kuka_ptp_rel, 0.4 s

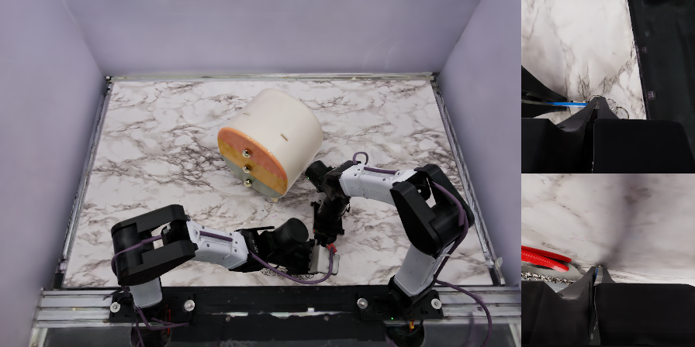R joints 33 102 53 -48 -18 40, 149 -115 12, -27 20 -94, -16 -97 -17, 3. L joints -73 100 42 22 18 22, 92 -106 33, -6 -82 -57, -98 16 -13, 3. Camera -164 38 965, 49 0 -87, -1 -100 0

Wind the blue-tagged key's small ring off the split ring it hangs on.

R: PTP_REL {A1 0.17, A2 -0.07, A3 -0.14, A4 0.40, A5 -0.10, A6 0.17}
R: GRIP(0.0)
L: PTP_REL {A1 0.02, A2 -0.22, A3 0.16, A4 -0.37, A5 0.03, A6 0.00}
L: GRIP(0.0)
